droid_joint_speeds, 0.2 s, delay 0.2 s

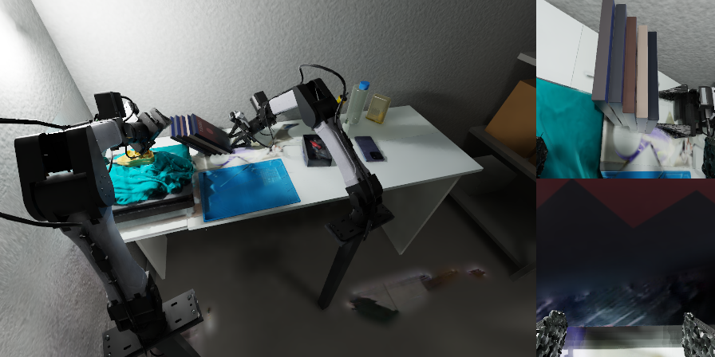R joints 6 146 109 -22 -56 -54, 541 -110 22, 20 85 -49, 97 -23 0, 70. L joints -11 104 78 -10 27 -33, 490 142 185, 62 -58 -54, -12 -74 66, 94. Camera -275 158 669, 62 -33 -72, -47 -88 0

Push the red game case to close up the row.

[0.00, 0.00, 0.00, 0.00, 0.00, 0.00, 0.26, -0.02, 0.09, 0.02, 0.13, 0.01, -0.08, 0.00]
